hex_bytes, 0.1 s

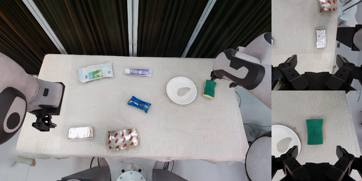R 431 723 326, 0 100 0, 94 0 -35, 85. L -287 563 134, -1 100 -5, 0 -5 -100, 85. Camera 867, 0 93 37, 100 0 0

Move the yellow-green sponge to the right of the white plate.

done
